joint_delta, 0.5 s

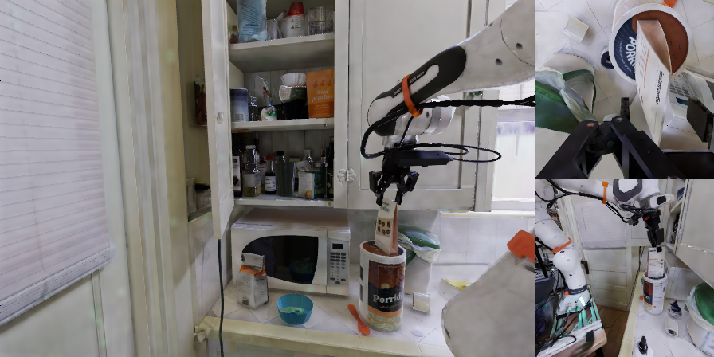R joints -12 -26 -23 -131 -9 123 -5, 292 402 390, 12 23 -97, -91 42 -1, 57. Camera -427 -79 551, 52 85 -11, 85 -52 -1

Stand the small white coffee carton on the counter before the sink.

R502505495473505535505453
